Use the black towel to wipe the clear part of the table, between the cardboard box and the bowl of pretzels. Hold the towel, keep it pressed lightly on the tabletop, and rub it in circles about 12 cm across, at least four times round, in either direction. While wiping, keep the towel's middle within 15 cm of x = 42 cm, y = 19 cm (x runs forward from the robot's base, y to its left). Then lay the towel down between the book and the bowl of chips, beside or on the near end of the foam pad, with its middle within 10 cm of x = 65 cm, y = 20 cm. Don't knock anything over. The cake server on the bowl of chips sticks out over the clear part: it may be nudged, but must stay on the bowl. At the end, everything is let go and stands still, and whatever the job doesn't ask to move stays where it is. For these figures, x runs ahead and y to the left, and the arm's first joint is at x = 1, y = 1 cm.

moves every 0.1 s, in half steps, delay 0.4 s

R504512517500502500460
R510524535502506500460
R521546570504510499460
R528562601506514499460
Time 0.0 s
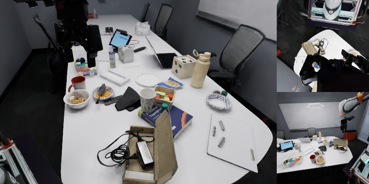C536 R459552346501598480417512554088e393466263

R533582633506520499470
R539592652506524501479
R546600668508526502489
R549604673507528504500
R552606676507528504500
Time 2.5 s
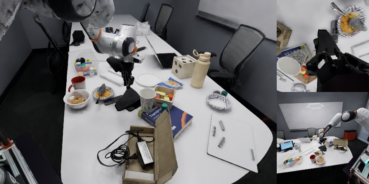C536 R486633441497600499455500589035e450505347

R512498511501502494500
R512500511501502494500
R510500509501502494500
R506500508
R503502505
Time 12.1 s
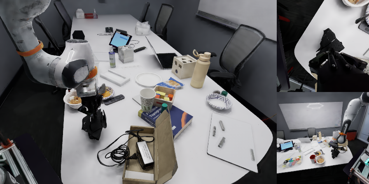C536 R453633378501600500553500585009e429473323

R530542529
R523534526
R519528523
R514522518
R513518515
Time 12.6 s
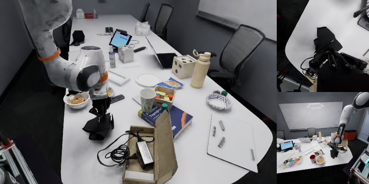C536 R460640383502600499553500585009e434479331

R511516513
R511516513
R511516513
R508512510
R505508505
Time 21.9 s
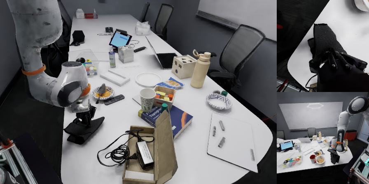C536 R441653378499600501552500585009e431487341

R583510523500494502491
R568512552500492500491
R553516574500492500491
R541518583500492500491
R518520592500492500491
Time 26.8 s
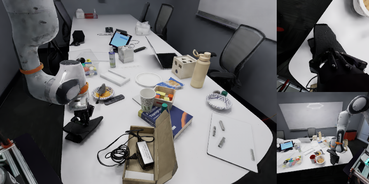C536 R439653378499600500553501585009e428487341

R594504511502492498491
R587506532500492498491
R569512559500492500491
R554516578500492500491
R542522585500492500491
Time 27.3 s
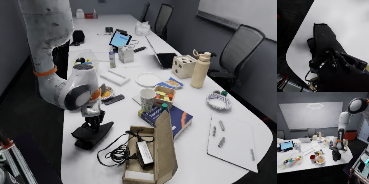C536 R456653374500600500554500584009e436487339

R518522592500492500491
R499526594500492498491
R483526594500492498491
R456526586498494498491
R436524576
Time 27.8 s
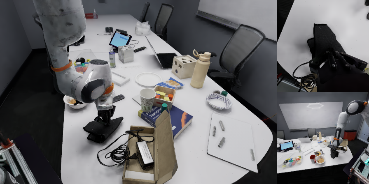C536 R464652385499600500554501584009e439489340

R424524565
R409528539
R402528517
R400528498
R403528468
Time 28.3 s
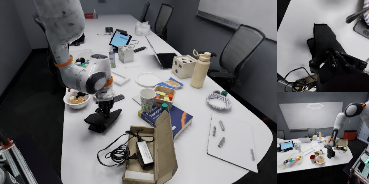C536 R456653401499600500551500586009e434492345

R403528441
R405524421
R419522395
R434520374
R449518365
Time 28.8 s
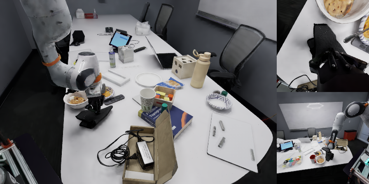C536 R443653403500600501551499586009e426492346

R477516357
R502514355494500501491
R521512361
R549512376
R570510393495496503491
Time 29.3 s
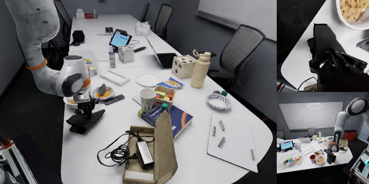C536 R435653392501600502551498586009e424489345

R580510411496496501491
R591510443
R595508470
R592508490500494500491
R585508521500492500491
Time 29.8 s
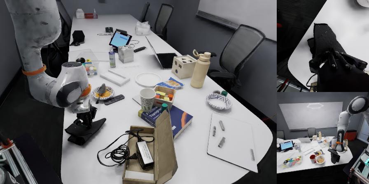C536 R443653377500600500553500585009e429487341

R577510548500492500491
R567512565500492500491
R545514582500492500491
R524518592500492500491
R511520595500492500491
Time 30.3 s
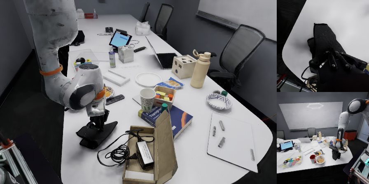C536 R459653376500600500554500584009e438487339

R483522593498492498491
R461522590498494498491
R446522582
R428520564
R416520544
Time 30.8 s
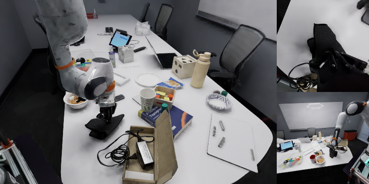C536 R464652391499600500553500585009e438490341

R412518527
R406518499
R405520476
R407518458
R414516429
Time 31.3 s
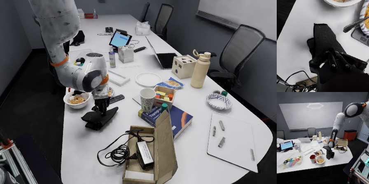C536 R450653403500600500551500586009e430492346

R421514404
R431514390
R457512375
R478512364
R495512361
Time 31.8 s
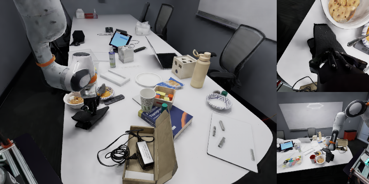C536 R439653401500600501551499586009e424491346

R521510370
R546510377
R562508389
R579508413
R590506436
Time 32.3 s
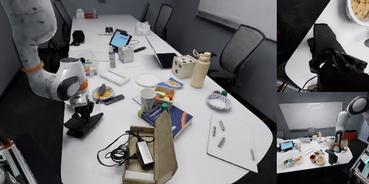C536 R435653386501600502552498585009e424488343

R592506457500494500491
R591506488500494500491
R587506516500492500491
R578512534500492500491
R558516534500492500491
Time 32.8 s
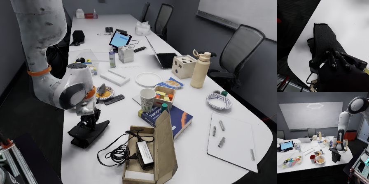C536 R449653374500600500554500584009e432486340

R540518540500492500491
R526520541500492500491
R521520542500492500491
R519520541500492500491
R516518537500492498491
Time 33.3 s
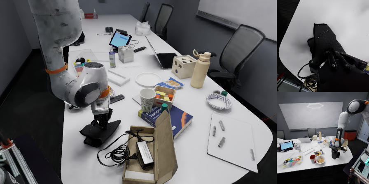C536 R461653378500600500554500584009e439487339

R515518534500492498491
R513518532500492498491
R512518529500492498491
R512520529500492498491
R510520527500492498491
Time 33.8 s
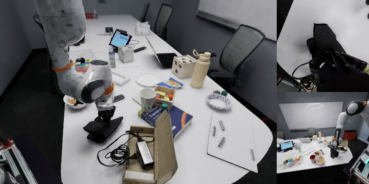C536 R463653383499600500554501584009e440489340

R509520523501492496491
R506520518501492496491
R505518513501492496491
R506518512500492498491
R500500500500500500491
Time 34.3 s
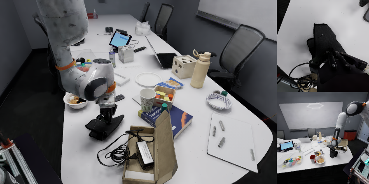C536 R464653387498600500554501584009e440490340

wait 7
R504482519
R508464537
R516442567500486500491
R521426587500470498491
R530430595500460498491
R536444592501456496491
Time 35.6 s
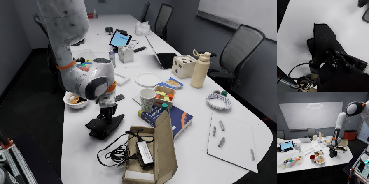C536 R464652388498600499554502584009e439489340

R536462576501460496491
R541480573500460498491
R547496574498458498491
R547506572498460498491
R551516573500462498491
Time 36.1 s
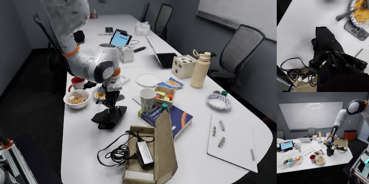C536 R469641405498600500539501592009e439488339

R548522568500464498491
R544524561500468498491
R539522554500470498491
R530518542500476498491
R525518534500474498491
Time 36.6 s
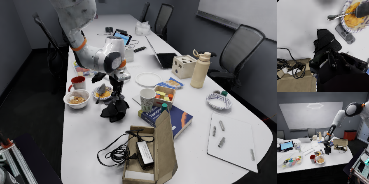C536 R476640418499600500518500598009e441493342

R520518527498472498491
R519518523498470500491
R518520519500472500491
R517516514500478498491
R518518512500472498491
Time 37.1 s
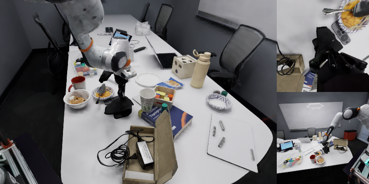C536 R480642425499600500506500600009e444498345

R516518510500466498491
R512518511500464498491
R511514507500472498491
R511510505500482498491
R509506504500488498491
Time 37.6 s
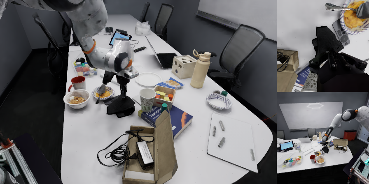C536 R481645427499600500493500600009e446502347

R507504504500490498491
R507504504500490498491
R508504502500492498491
R506504501500494500491
R504504501
